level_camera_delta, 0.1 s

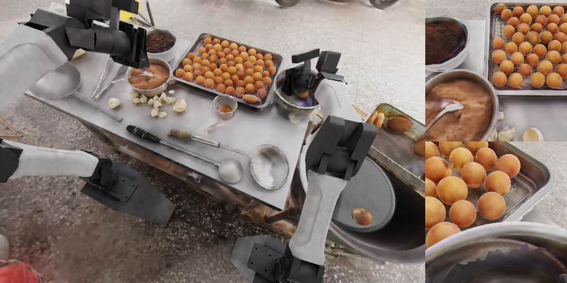R 307 619 556, -31 61 73, 92 1 38, 33. L -219 422 481, 29 67 68, 92 1 -40, 42. Camera 946, 0 89 45, 100 0 0

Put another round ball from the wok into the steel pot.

R500502499499500500498 L500500500500500500499
